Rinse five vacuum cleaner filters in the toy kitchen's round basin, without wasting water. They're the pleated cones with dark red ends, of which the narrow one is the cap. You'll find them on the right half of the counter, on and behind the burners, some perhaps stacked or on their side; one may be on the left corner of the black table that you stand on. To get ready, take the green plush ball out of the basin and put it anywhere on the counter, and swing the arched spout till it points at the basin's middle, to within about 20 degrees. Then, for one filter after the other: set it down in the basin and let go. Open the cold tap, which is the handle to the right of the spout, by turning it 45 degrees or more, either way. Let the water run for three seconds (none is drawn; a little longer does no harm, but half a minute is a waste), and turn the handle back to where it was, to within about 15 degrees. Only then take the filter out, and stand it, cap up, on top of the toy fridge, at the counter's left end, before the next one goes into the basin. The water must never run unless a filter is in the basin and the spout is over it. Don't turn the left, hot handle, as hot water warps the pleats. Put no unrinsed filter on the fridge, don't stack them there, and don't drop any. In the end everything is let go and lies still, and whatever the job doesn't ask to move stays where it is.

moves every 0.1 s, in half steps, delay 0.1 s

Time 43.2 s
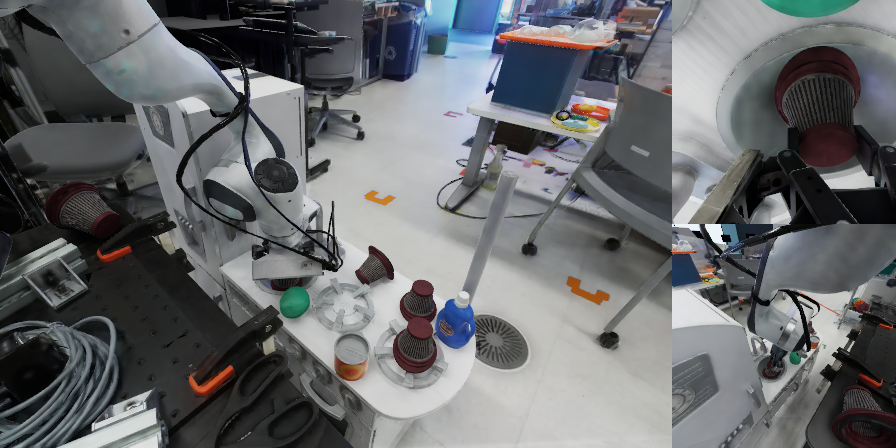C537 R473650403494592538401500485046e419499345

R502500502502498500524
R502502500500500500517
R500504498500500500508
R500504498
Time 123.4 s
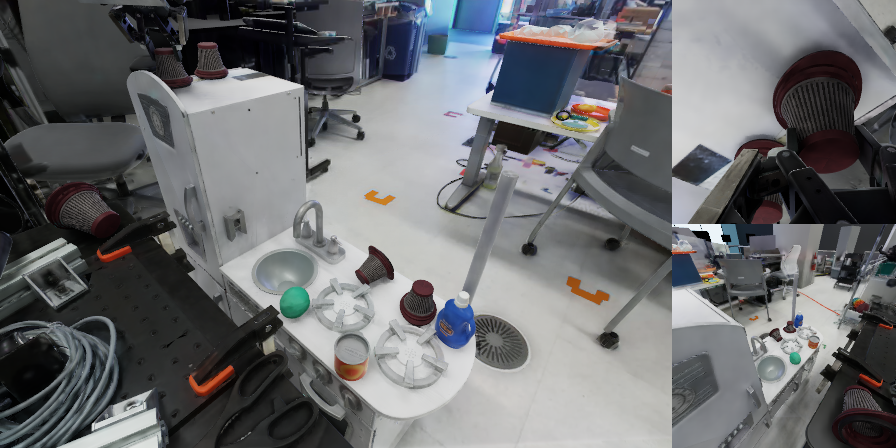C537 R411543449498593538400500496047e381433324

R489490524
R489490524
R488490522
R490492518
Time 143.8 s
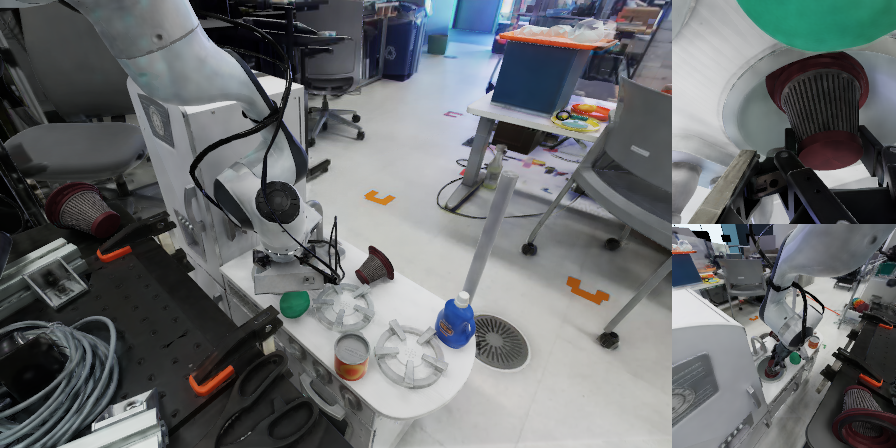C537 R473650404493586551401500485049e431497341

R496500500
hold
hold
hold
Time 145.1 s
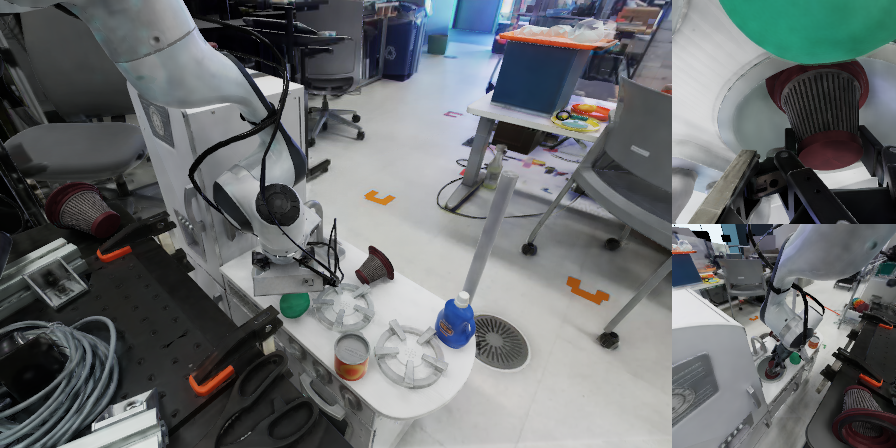C537 R473651403492586550401499485049e430498341

R502506506500498498520
R504506508500498498520
R504506506500498498513
R504506504
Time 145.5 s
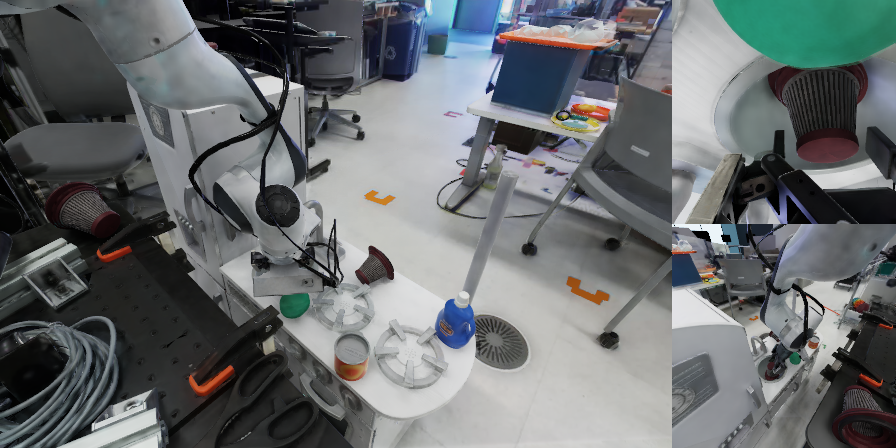C537 R473651403491586551401499484067e430498341

R502508502
R502508500
R502506498
R502504498
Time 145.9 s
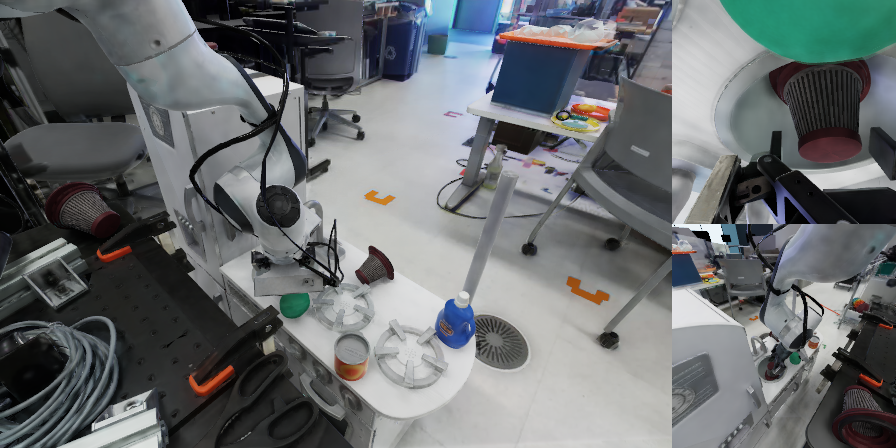C537 R473652404491586551401500484069e430499341

hold
hold
hold
R504476488500496498500
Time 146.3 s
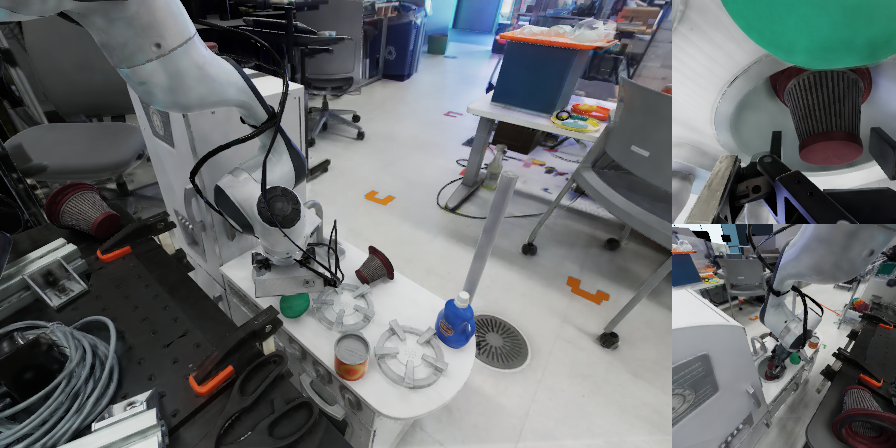C537 R473652404491586551401500483069e430499341

R505454476500490496500
R517416460498478492461
R525380445498470490461
R543382457500468492464
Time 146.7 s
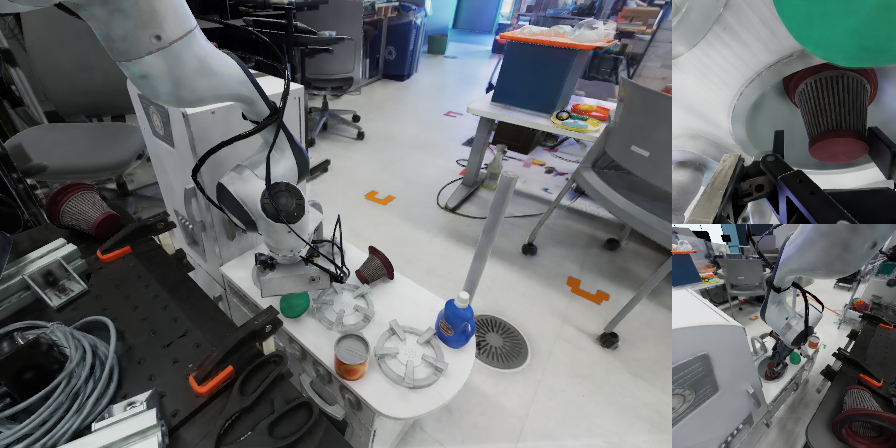C537 R476649401492587549403504478061e431496341

R555394471500470496474
R562416481502472498484
R540446485502480502493
R542462493502482502500
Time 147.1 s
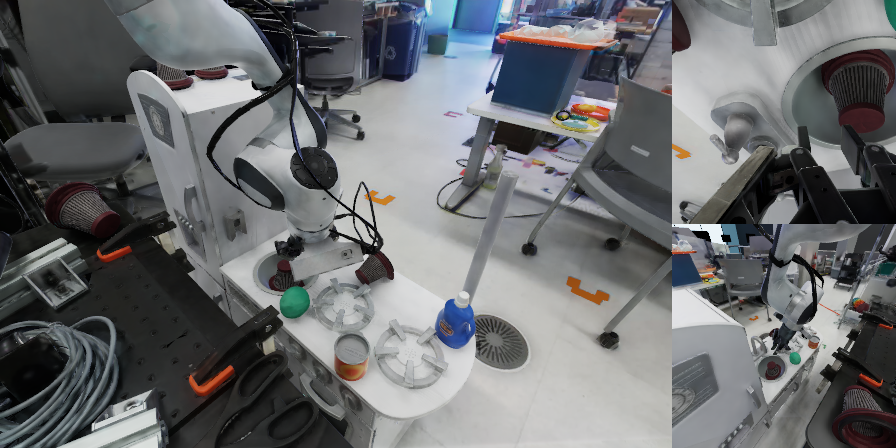C537 R488636399491588546408510463030e433486341

R550468501500480502500
R564468513500478500500
R554472517502484502500
R553490535502484500500
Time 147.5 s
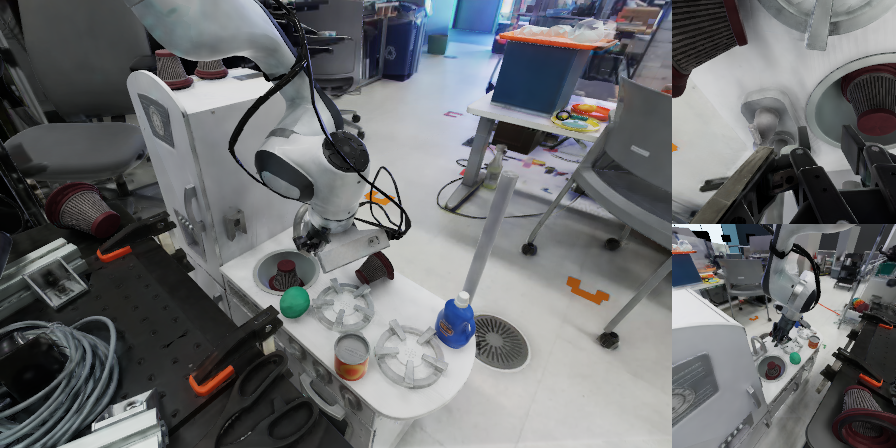C537 R497631398488589544413512452030e435485340

R545508549502482500500
R543520557502482500500
R531522547502486502500
R519532540502492504500
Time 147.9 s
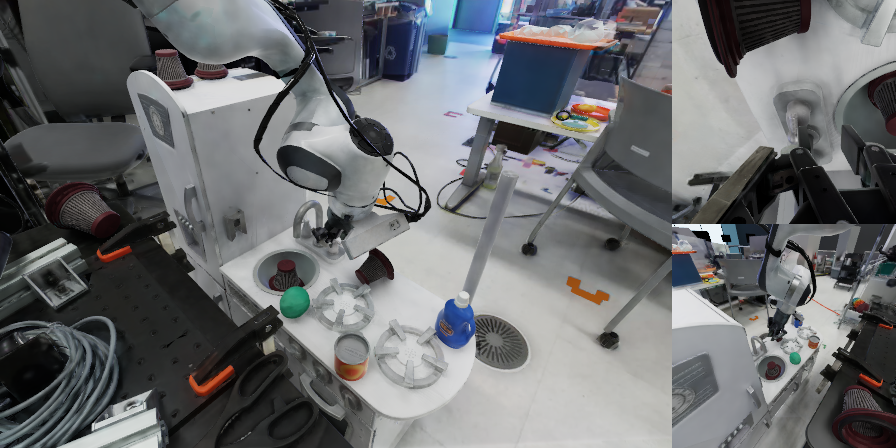C537 R504629404487590542418514445030e438490338

R509536534502494504500
R503536530502496506500
R501530524502498506500
R500526520502500506500
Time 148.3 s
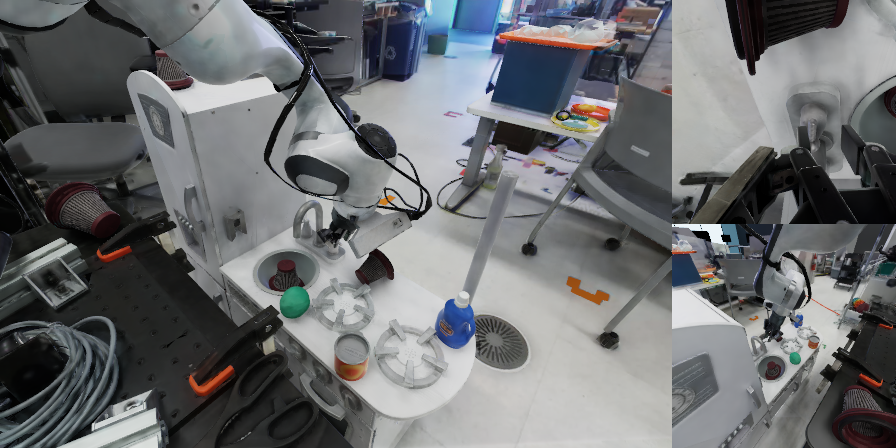C537 R505634409487590542420515441030e438498337

R500522516502500506500
R502518514502500506500
R502518512502502506500
R500518510502502508500
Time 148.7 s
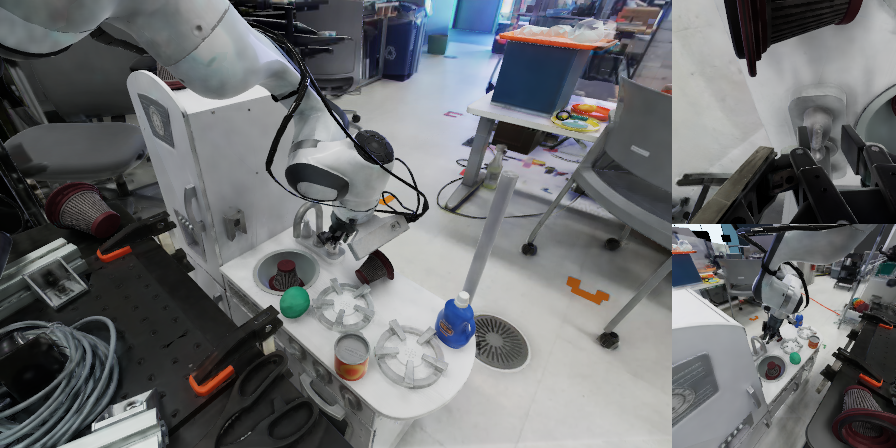C537 R505637411486590542421516441030e438503337

R500518510502502508500
R500512508502502506500
R500506504502502506500e518512486
R502502502502502506500e518506488
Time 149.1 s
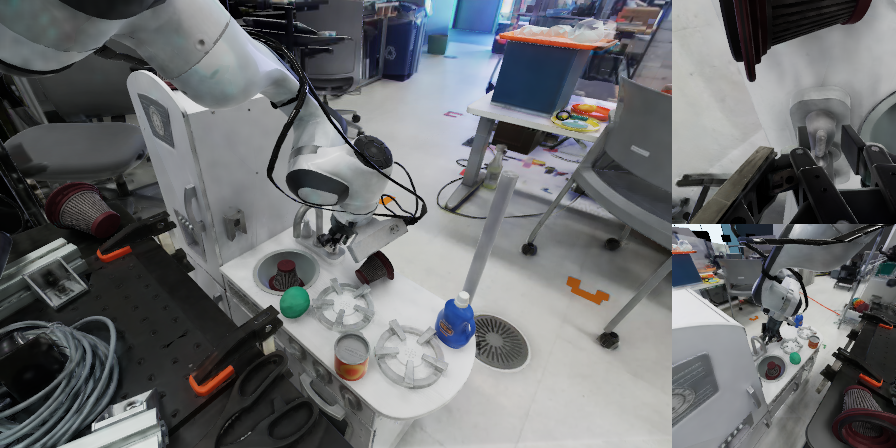C537 R505640412486590542421515441030e439506336

R502498504502502506500
R504496504504504506500
R502496506504504506500
R500498504502504506500
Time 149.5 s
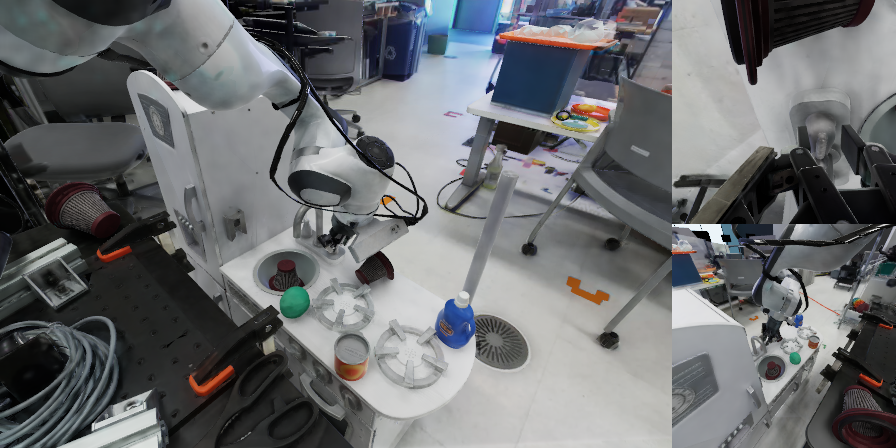C537 R505640412485590541421515440030e440507335

hold
hold
R496500500
R494502500
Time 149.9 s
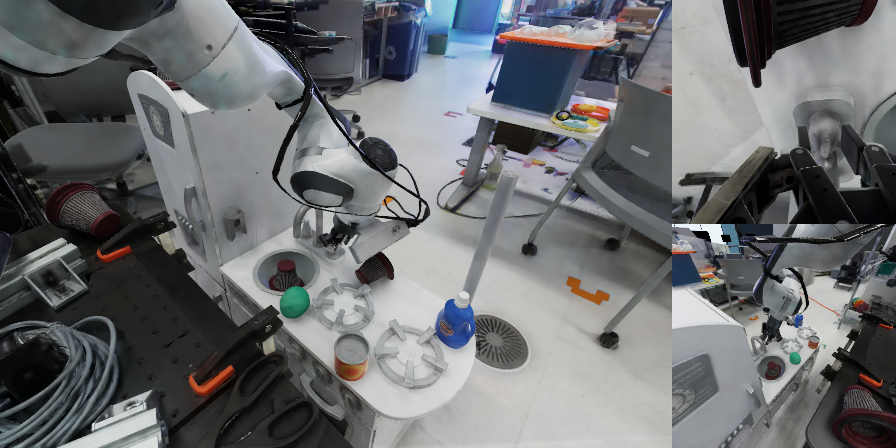C537 R506639413485589543420514442030e441507334

R496502498
hold
hold
hold
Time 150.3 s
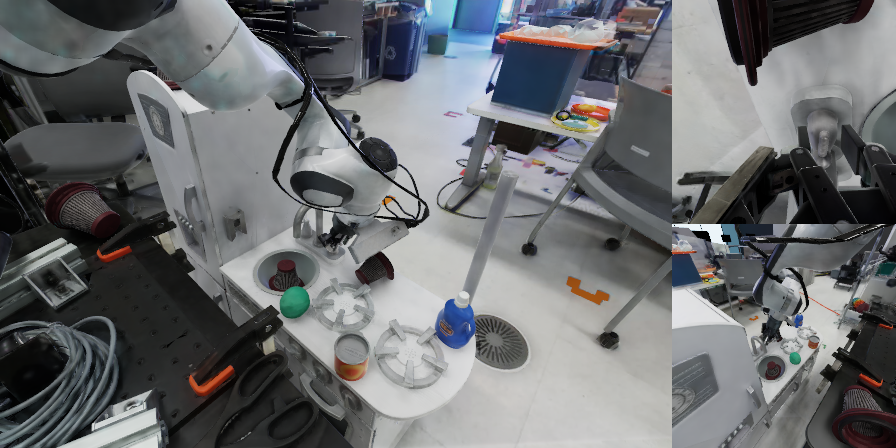C537 R505640413484589543420513442030e441507334

hold
hold
R502500500500500498470
R502500500500500498470
R502500500500500498473
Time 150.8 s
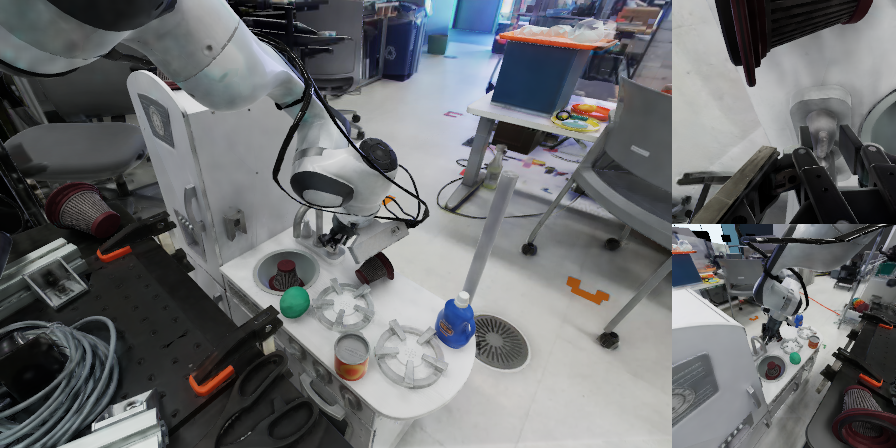C537 R505640413484589543420513442022e441507334

R502500500500500498482
R500500498500500500492
R500500498500500500491
R500500498500500500491
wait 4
R498500498498506502491
R496500498498514506491
R494500496494526512491
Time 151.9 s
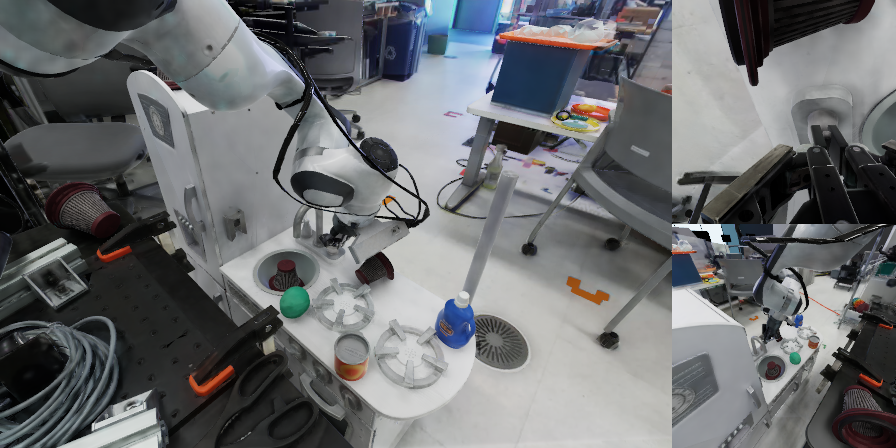C537 R505640413484589543419513442009e441507334

R492500494492538518491
R490500494492546520492
R488500492490550522492
R488500492490552522491
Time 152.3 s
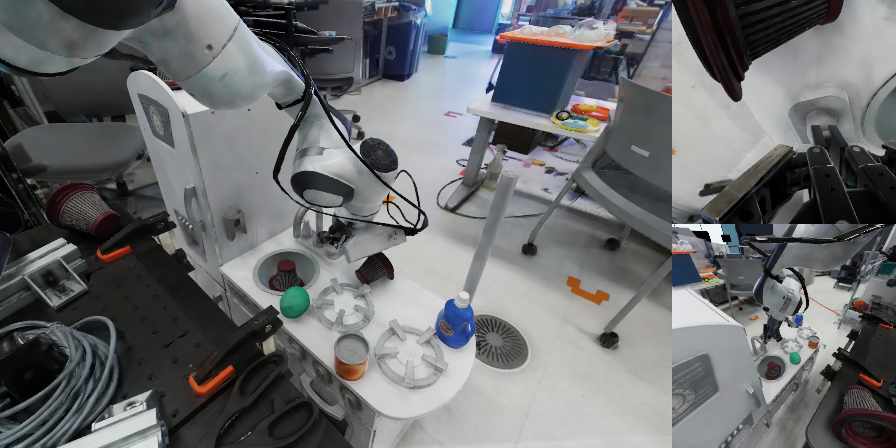C537 R505640412483589543411505455009e441507334

R486500494491554524491
R486500494491554524491e498480506
R486500494491554524491e500480506
R486500496491556524491
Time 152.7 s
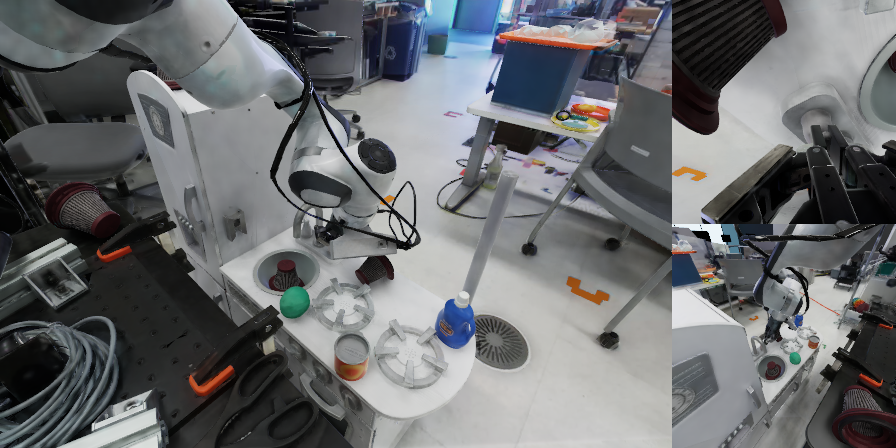C537 R504640412483589543403492477009e441506335

R486500496490556522491
R484500498488556522491
R484500498488554522491
R484498500488554520491
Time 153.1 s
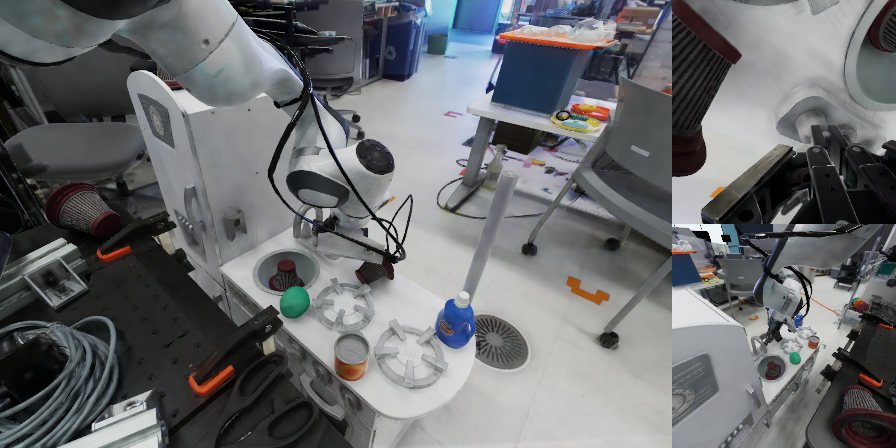C537 R502640412482589543402481499009e440505335

R484498500488554520491
R484498502488554520491
R486498502490554520491
R486498502492546516491
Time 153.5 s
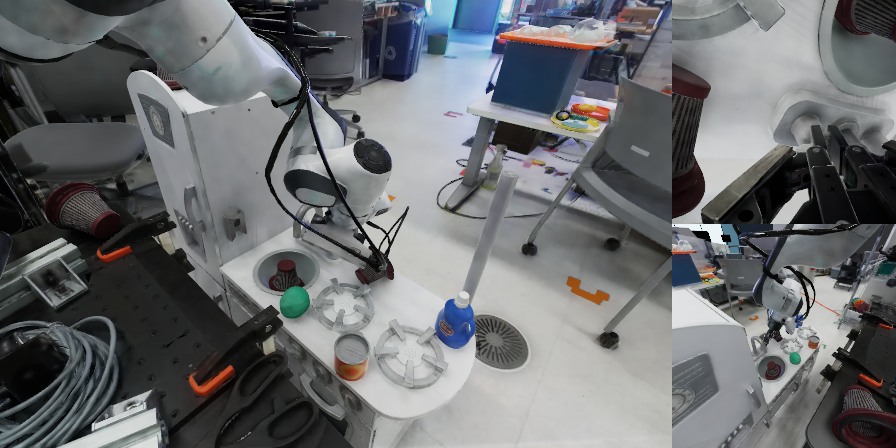C537 R501640412482589542409469526009e440504335

R488498502492540512491
R490498502494528506491
R492498502496520502491e500484502
R494498500498514500491e502484502
